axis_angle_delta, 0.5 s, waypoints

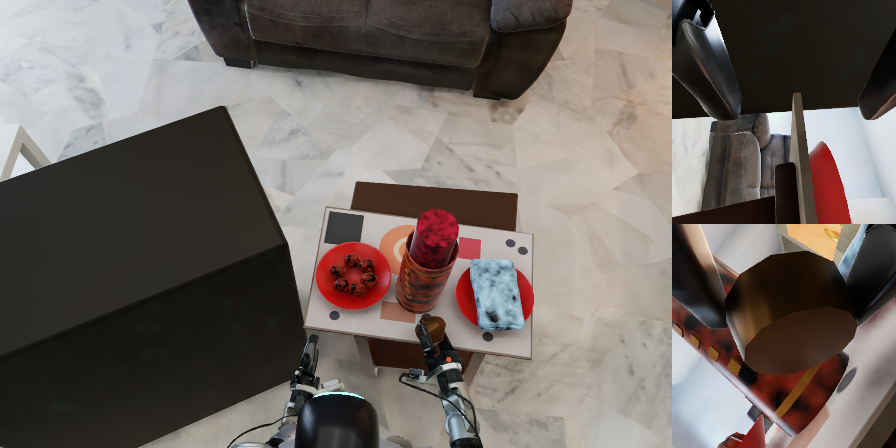R 320 -188 815, 96 26 -9, 11 -66 -75, 65. L 291 72 751, 99 -17 0, 0 0 100, 78. Camera -102 -10 2057, 48 3 -88, 3 -100 -1

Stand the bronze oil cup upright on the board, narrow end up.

right position: 1.1 -1.4 -1.2; rotation: -0.95 -0.31 -0.02 33.2; gripper: 4.0
left position: 0.0 0.0 0.0
